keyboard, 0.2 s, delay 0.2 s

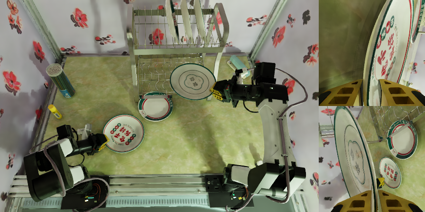R 206 652 457, -76 49 43, 42 87 -25, 5. L -239 924 358, 72 55 43, 47 -84 27, 17. Camera 951, 1 86 51, 100 -1 0

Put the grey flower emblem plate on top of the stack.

R> x5 L> a7 r1 s7
